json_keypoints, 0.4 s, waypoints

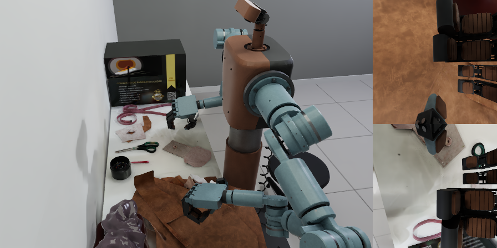R 265 -198 104, -9 -25 -96, -91 40 -2, 48, tips -73 -71 110, -82 -129 117, -60 -143 115, -14 -81 61, 5 -92 53. L 233 327 101, -10 20 -98, 99 -8 -11, 37, tips -72 77 105, -76 123 111, -53 136 111, -12 83 62, 8 92 53. Camera 356 1006 943, -8 -82 -56, -99 10 0
{"right": {"points": [275.2, -167.5, 219.5, 295.9, -211.9, 104.7, 233.6, -184.4, 103.1], "thumb": [-73.1, -71.3, 109.7], "index": [-82.1, -128.6, 117.1], "middle": [-60.2, -142.5, 115.2], "ring": [-14.1, -81.4, 61.2], "little": [5.4, -91.8, 52.7]}, "left": {"points": [244.3, 303.4, 218.2, 261.2, 324.5, 97.8, 204.6, 329.1, 104.3], "thumb": [-72.3, 77.5, 104.9], "index": [-75.5, 123.3, 111.4], "middle": [-53.1, 136.0, 111.0], "ring": [-12.1, 82.6, 61.5], "little": [8.2, 91.9, 53.1]}}

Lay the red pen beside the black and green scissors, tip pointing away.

{"right": {"points": [277.2, -165.3, 220.6, 298.9, -209.9, 105.8, 234.6, -181.6, 104.2], "thumb": [-73.0, -71.5, 109.5], "ring": [-14.1, -81.6, 61.6], "little": [5.4, -91.8, 52.8]}, "left": {"points": [260.2, 286.6, 287.2, 288.2, 305.2, 165.3, 208.9, 311.4, 174.3], "thumb": [-73.5, 72.9, 108.6], "index": [-82.5, 139.7, 115.0], "middle": [-59.7, 152.8, 113.5], "ring": [-12.1, 82.4, 61.1], "little": [8.2, 91.9, 52.9]}}
